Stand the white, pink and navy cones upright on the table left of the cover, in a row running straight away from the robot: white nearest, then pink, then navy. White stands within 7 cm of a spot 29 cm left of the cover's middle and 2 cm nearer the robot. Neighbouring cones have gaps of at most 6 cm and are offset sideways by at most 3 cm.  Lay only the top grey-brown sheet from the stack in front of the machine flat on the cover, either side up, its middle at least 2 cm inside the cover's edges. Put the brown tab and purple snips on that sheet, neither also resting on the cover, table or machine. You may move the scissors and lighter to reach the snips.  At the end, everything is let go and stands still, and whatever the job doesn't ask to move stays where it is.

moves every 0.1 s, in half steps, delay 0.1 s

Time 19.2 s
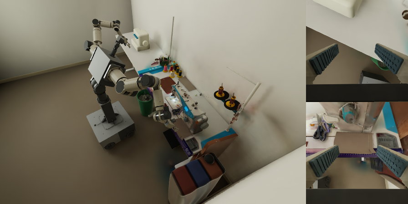C550 R547784420556578526542500409076e497678446 L406766721527591533578500437076e323682706 E475547

E459501
E493501
hold
hold
R506506500e506506504
R522524499498498504500e518522503
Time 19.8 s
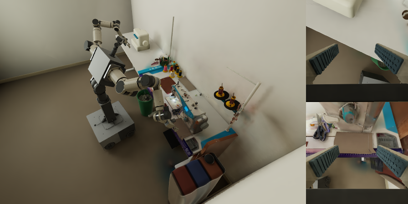C550 R548784420556578526542500409076e498680446 L406766721527591533578500437076e323682706 E454547

R538548498498498506500e530542503
R550564500498498504500e536560499
R554572494e536570493
R556570488502502502500e529574487
R553562482502504500500e521570483
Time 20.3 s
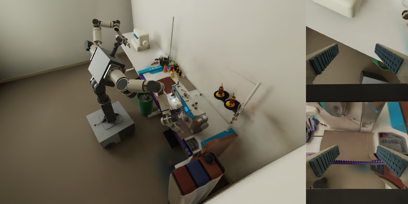C550 R561799419554580526543500410076e505693445 L406766721527591533578500437076e323682706 E454547

R545550476500506496500e513558483
R533534477500506496500e507544484
R519520483e504526490
R506508492e502510496
hold
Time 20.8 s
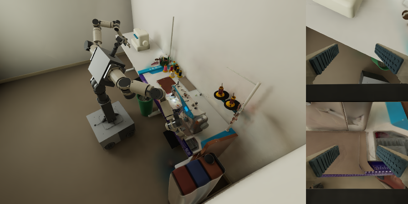C550 R571809415557579524539500408076e509705442 L406766721527591533578500437076e323682706 E454547

hold
hold
hold
R500500500500502500463
R500502500500502500463
R500502502500500500472
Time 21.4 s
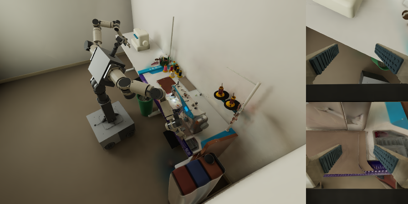C550 R571809414557579524539500408058e509705442 L406766721527591533578500437076e323682706 E454547

R500502500500500500491
hold
R500502502
R500504502
R500504500
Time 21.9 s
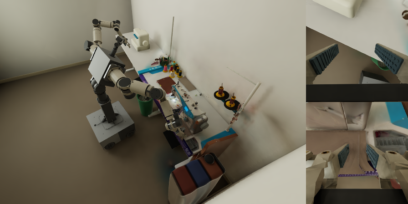C550 R571809415557579524539500408039e509706442 L406766721527591533578500437076e323682706 E454547

R500506500
R500504500
R500504500
R500506500
R500506500
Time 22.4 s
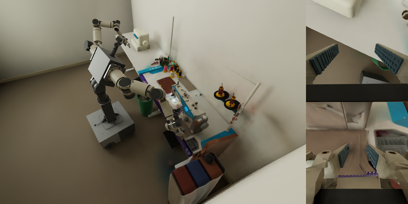C550 R571810415557579524539500408039e509706442 L406766721527591533578500437076e323682706 E454547

hold
R500504498
R500504498
R498504500
R500504500
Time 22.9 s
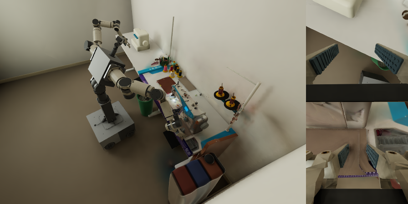C550 R571811415557579524539500408039e509707441 L406766721527591533578500437076e323682706 E454547

R500504500
R500506500
R500506500
R500500500
R500500500
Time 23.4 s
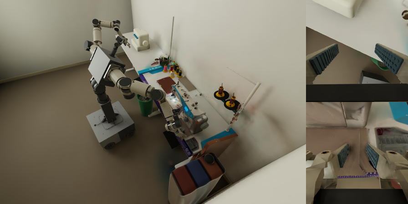C550 R571812415557579524539500408039e509708441 L406766721527591533578500437076e323682706 E454547

hold
R500500500
R500498500
hold
hold
hold
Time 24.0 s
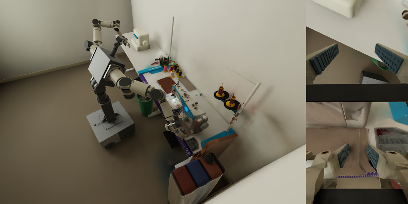C550 R571812414557579524539500408039e509708441 L406766721527591533577500437076e323682706 E454547

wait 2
R500500500500500500461
R500500500500500500461
R500500498500500500473
R498500498500500500489
R498496498500500500493
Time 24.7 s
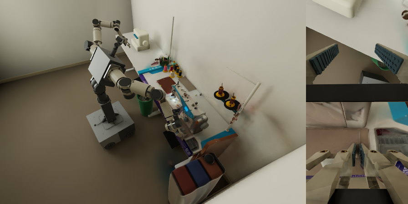C550 R570811414557579524538500408009e509707441 L406766721527591533577500437076e323682706 E454547

R500498500500500500493
R500500500500500500493
R492472504
R482444507
R478420511
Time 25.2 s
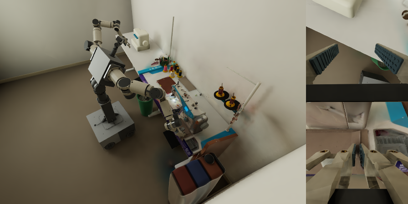C550 R568807415557579524538500408009e508703442 L406766721527591533577500437076e323682706 E454547

R475408513
R471406519504500500493
R465410526508500504493
R459416534514498505493
R456422538516498505493
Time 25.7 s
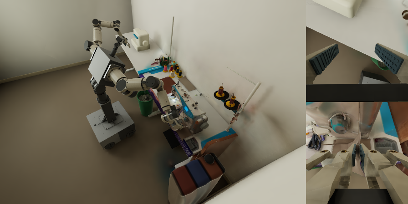C550 R559783420555579528539506408008e503685449 L406766721527591533577500437076e323682706 E454547

R454424540518498507493
R452426542520498507493
R452426542518498507493
R452426544518498509493
R459438536516498507493
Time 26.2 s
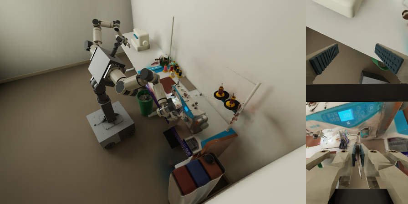C550 R545762433548576544539526412008e495673452 L406766721527591533577500437076e323682706 E454547

R467448527512498503493
R483472515506500502493
R498494502
hold
hold
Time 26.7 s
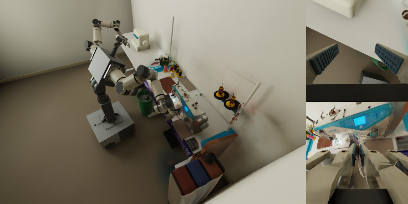C550 R540754438545574550539534414008e491668454 L406766721527591533577500437076e323682706 E454547

R500502512502500500493e498498502
R502504544508498502493e492490510
R501504584514494501493e483478519
R497502622518490503493e473470527
R484500651518486505493e465464533
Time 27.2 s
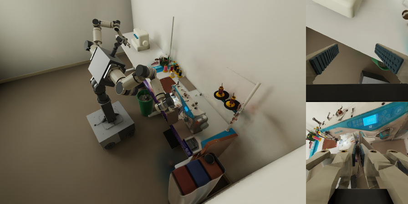C550 R540755451542571557541541419008e488665457 L406766721527591533577500437076e323682706 E454547

R465498668518482507493e457460536
R445496672516478509493e451462534
R427494665510474510493e449464532
R416494648506472508493e449468528
R417496620504474506493e457474522
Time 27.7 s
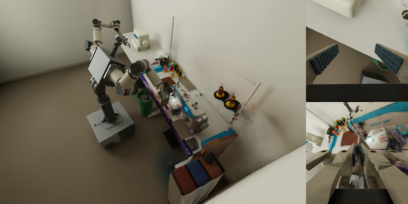C550 R525755496523565572552555434008e477655466 L406766721527591533577500437076e323682706 E454547

R430498585502480504493e467482515
R458498546500488502493e478490509
R485498517e490496504
hold
hold
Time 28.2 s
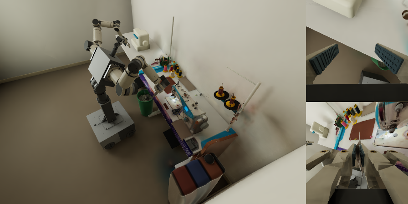C550 R513754512512565575558557442008e470652469 L406766721527591533577500437076e323682706 E454547

hold
hold
hold
hold
hold
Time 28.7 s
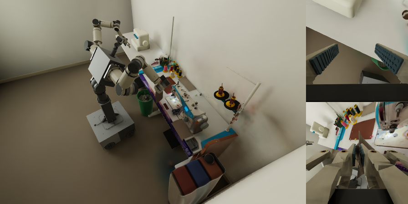C550 R513754512512565575558557442008e470652469 L406766721527591533577500437076e323682706 E454547

hold
hold
hold
hold
hold
